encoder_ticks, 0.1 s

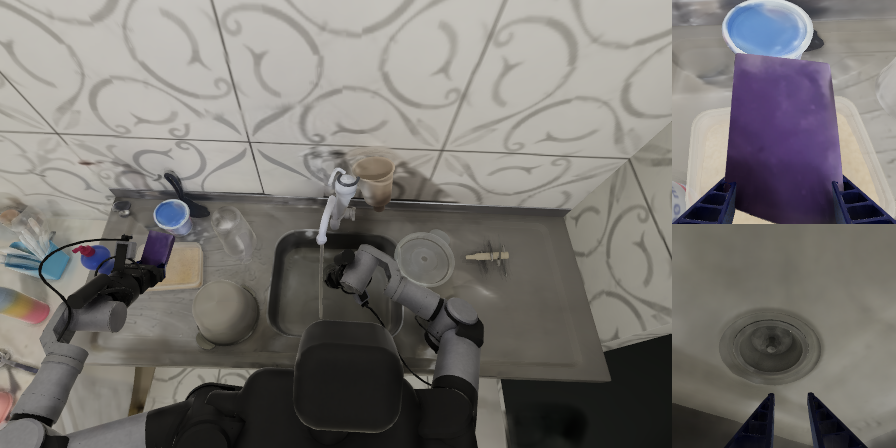R joints -61 -31 53 -91 -49 76 116, 442 -7 -40, 22 18 -96, -62 79 1, 25. L joints 53 85 45 -110 93 27 91, 395 515 134, 77 -2 -64, -2 -100 0, 58. Camera 0 1 1128, 48 0 -88, 4 -100 2
1350,1698,2649,1018,1485,2917,3370,25,2653,3011,2563,797,3105,2361,3084,58

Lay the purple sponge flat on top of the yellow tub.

1348,1705,2652,1029,1496,2915,3378,24,2653,3011,2563,797,3105,2361,3084,54
